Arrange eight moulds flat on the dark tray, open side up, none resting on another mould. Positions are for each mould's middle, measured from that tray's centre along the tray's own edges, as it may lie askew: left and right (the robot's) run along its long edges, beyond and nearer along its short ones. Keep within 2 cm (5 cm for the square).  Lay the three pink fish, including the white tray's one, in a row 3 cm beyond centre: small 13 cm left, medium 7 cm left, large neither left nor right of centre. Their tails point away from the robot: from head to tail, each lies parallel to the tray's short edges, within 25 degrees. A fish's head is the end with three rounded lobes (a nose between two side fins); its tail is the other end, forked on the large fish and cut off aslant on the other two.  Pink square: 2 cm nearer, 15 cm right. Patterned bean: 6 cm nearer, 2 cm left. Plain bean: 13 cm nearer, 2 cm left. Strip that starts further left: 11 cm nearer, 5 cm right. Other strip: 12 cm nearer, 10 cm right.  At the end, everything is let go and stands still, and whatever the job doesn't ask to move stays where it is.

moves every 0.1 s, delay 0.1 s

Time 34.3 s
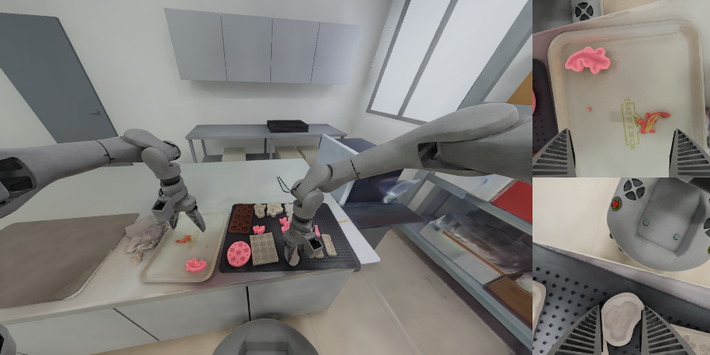C533 R531653345495600501408496460047e594528314 L420633355501600497401501512119e392523292 E500533

R494472514
R486481531
R479492543
R478502539500501500500
R482509529
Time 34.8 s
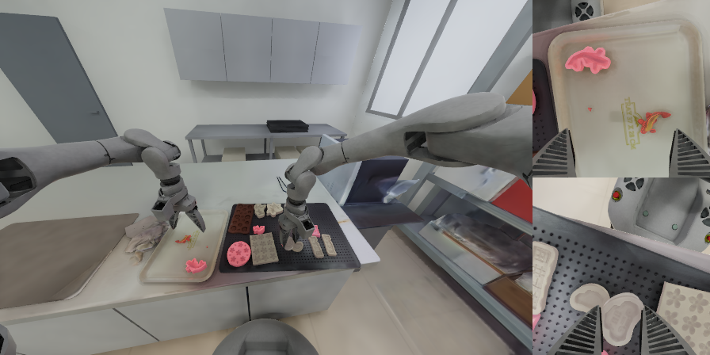C533 R525647360495600502408497461047e587527316 L420633355501600497401501512119e392523292 E500533

R488516515
R494520505
R497516499
R499511499
R499506500e501509499
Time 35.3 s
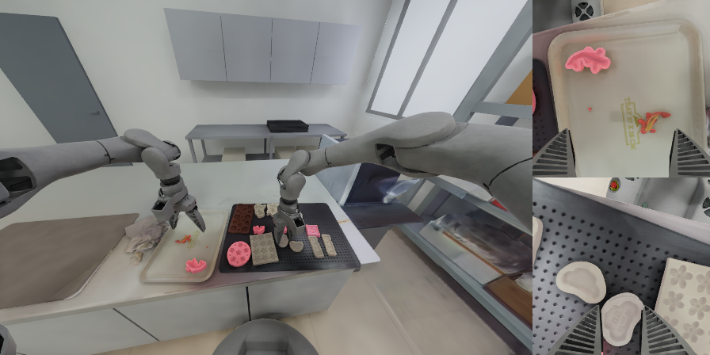C533 R522655364495600501408496461047e580534319 L420633355501600497401501512119e392523292 E500533

R499503501e501507499
R501502500500500500514
R502501500500500500514
R501500501500500500510
hold
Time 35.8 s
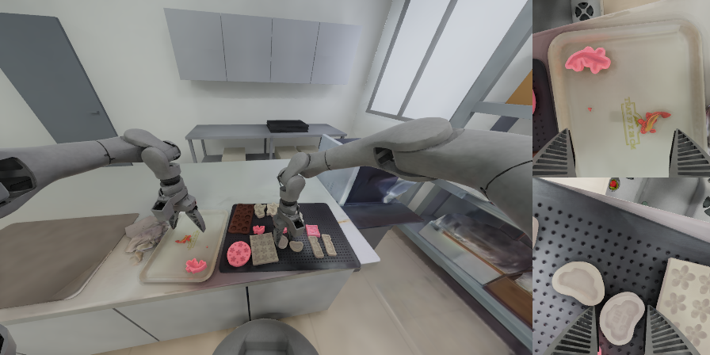C533 R522656364495600502408496461059e580535318 L420633355501600497401501512119e392523292 E500533

hold
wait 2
R499493500
R499486500
R507479499501499500500
R516476498501498500500
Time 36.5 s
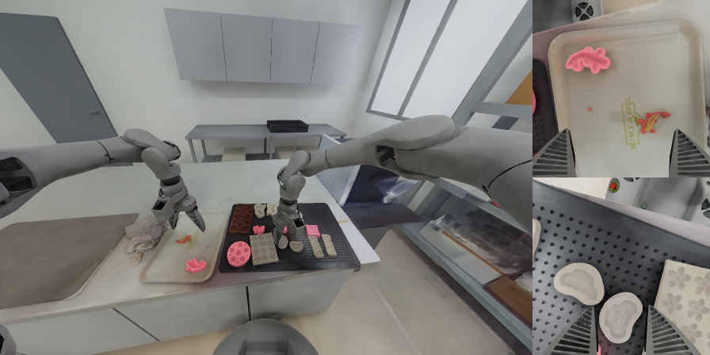C533 R522652363495600501408496460060e583533318 L420633355501600497401501512119e392523292 E500533

R530484495501497500514
R542493493501495499514
R534497492500497500508
R522497494500498500500
R512498498
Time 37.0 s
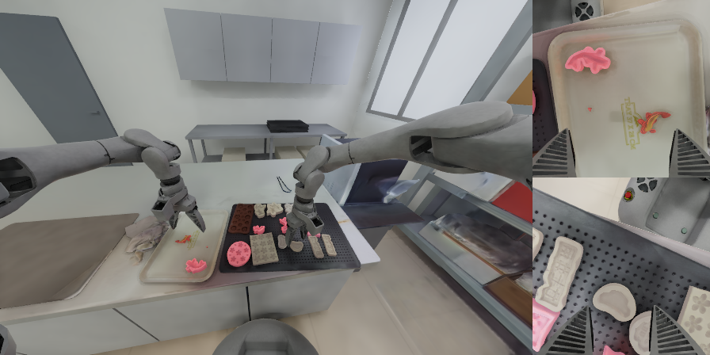C533 R536648359495600502411497454072e593528314 L420633355501600497401501512119e392523292 E500533

R505499500
R502499501
R502499500
R502499500
R502499501
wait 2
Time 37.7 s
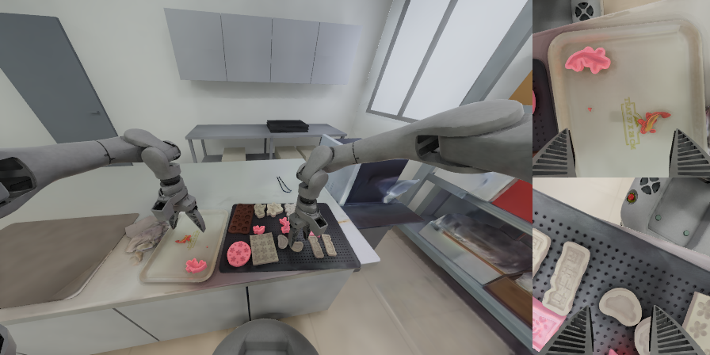C533 R537648359495600502411497454072e595529314 L420633355501600497401501512119e392523292 E500533

hold
R500507501499501500500
R501513501499502501500
R501518499
R500519498
R499515499
R498512499
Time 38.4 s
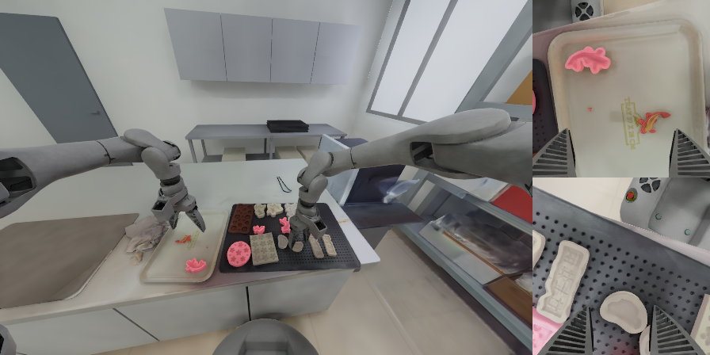C533 R538654359495600501411496455072e594531314 L420633355501600497401501512119e392523292 E500533

R498508500
R498505500
R498503501501500500495
R499503501501500500495
R499503500500500500492
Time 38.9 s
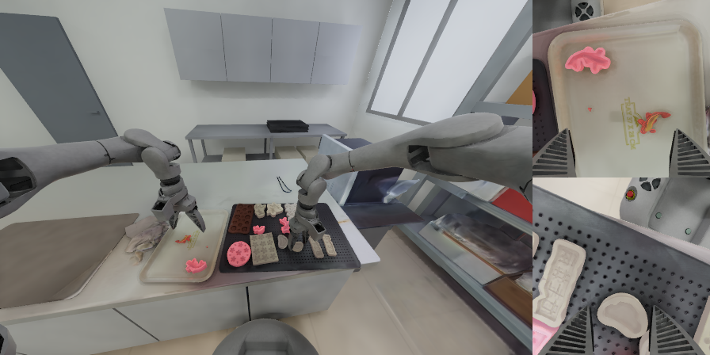C533 R537656359495600501411496455067e594533314 L420633355501600497401501512119e392523292 E500533

R500502500500500500492
R500501499500500500492
R499501500500500500492
R500501500500500500492
R500500500500500500492
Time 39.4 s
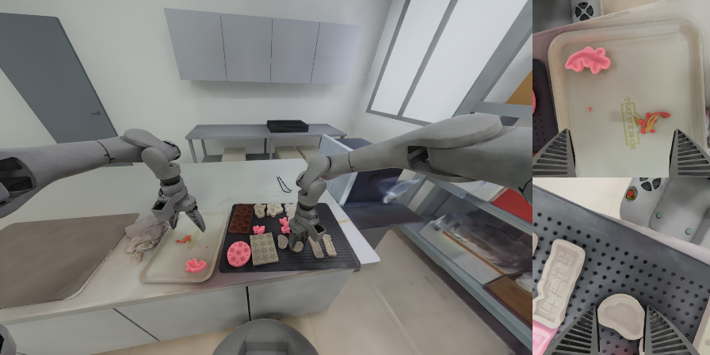C533 R537656359495600501411496455054e594533314 L420633355501600497401501512119e392523292 E500533

R500500500500500500492
R500500500500500500492
R500500500500500500495
R500491500500500500495
R500481500500500500506
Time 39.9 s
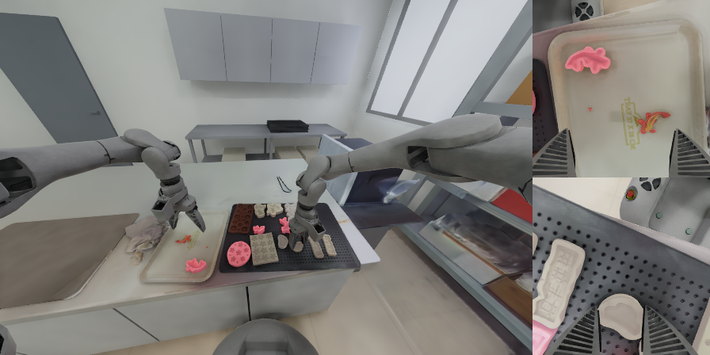C533 R537656359495600501411496455052e593532314 L420633355501600497401501512119e392523292 E500533

R492475494500494500500
R484474487500487500500
R472486478500479500500
R465497471500474500500
R474510476499482500500
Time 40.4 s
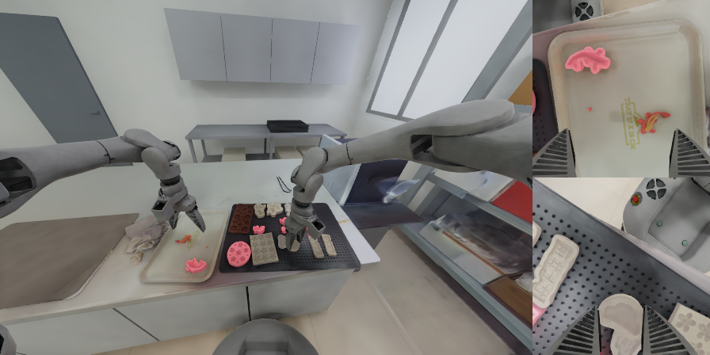C533 R526648352495600501425497434052e591529315 L420633355501600497401501512119e392523292 E500533

R488520485499491500500
R496518493500497500500
R496513496
R498507499
R500504500
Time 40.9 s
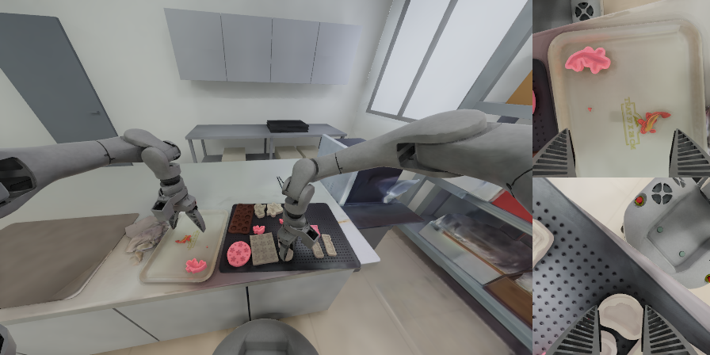C533 R522655347495600500430496428052e588532316 L420633355501600497401501512119e392523292 E500533

R500502501500500500517
R500501500500500500517
R499500499500499500511
R499500500
hold
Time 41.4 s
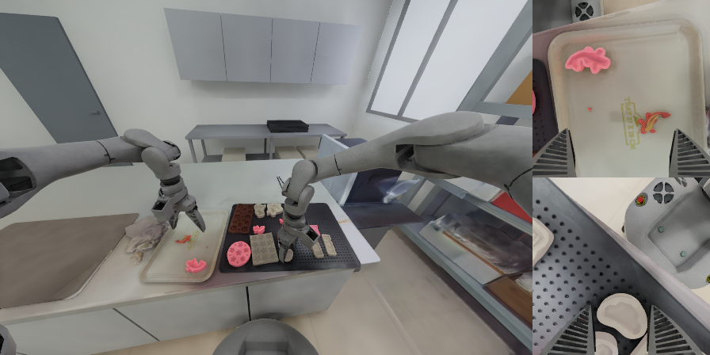C533 R522656348495600500431496428066e588532316 L420633355501600497401501512119e392523292 E500533

hold
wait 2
R501492500
R501483500
R511478504500507500500
R522477510500513500500
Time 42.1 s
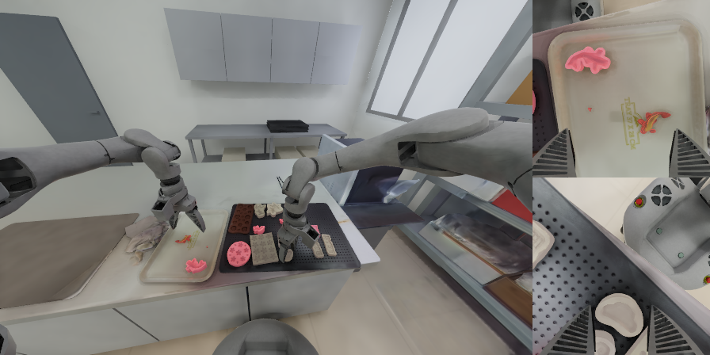C533 R524651347494600499429495430066e591531315 L420633355501600497401501512119e392523292 E500533

R543486519501524500495
R557494526501534500495
R562497527501537500492
R561496528502536500492
R544497521502525500492
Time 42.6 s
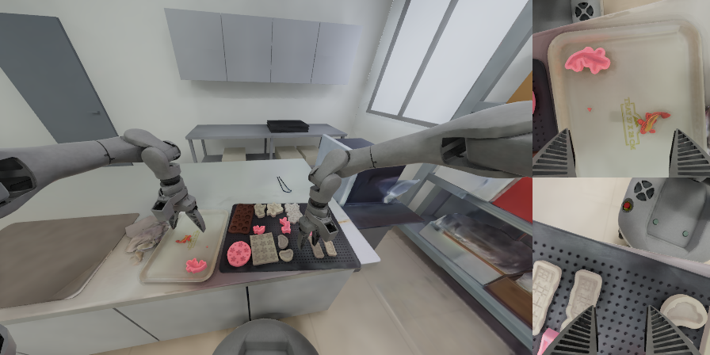C533 R553649357495600501403496477056e605528308 L420633355501600497401501512119e392523292 E500533

R528497515501516500500e515506488
R513497508500508500500e507506494
R505500502
hold
hold
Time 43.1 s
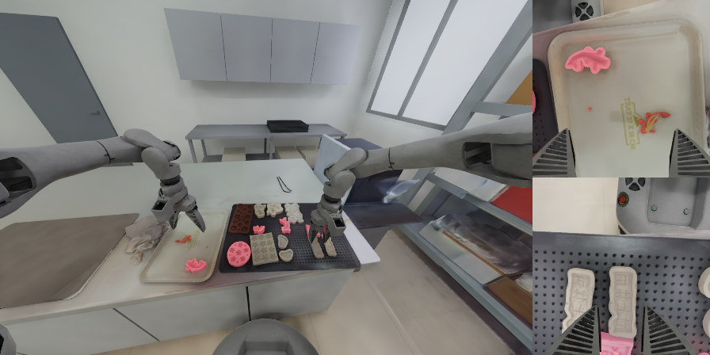C533 R561648361496600503401496491052e610529304 L420633355501600497401501512119e392523292 E500533

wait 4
R499506500
R499512500501499500500
R499516501
R498517501
R498514502
